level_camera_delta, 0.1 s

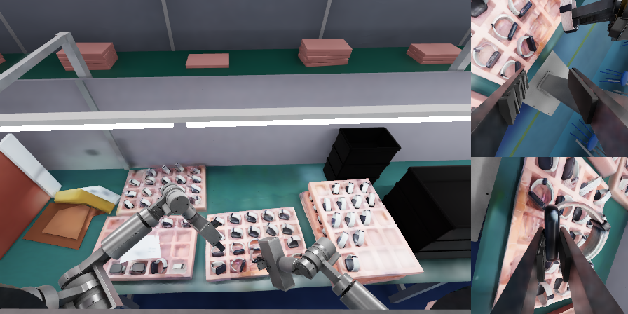R 95 940 322, -35 86 38, -32 -49 81, 12. L -70 850 342, 47 85 -23, 58 -49 -65, 42. Base. Camera 1116, 0 73 69, 100 0 0

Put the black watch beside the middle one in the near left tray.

R461491496520484508488 L500500499499497501501 B500500500
